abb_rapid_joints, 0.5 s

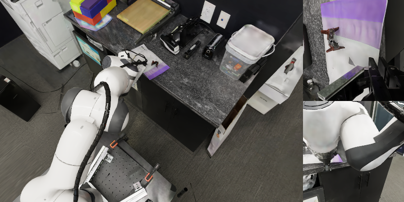R joints 17 52 13 -86 -83 155 9, 719 354 30, 63 -4 -78, -77 6 -63, 11. Camera 215 -209 1060, 33 31 -89, 68 -73 0
MoveAbsJ [16.9,52.4,12.7,-86.3,-82.8,154.7,8.5], vmax, fine, tool0;
g_MoveTo 11.4;

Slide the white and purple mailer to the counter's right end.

MoveAbsJ [10.1,46.9,9.2,-94.8,-91.9,167.4,7.0], vmax, fine, tool0;
g_MoveTo 0.0;
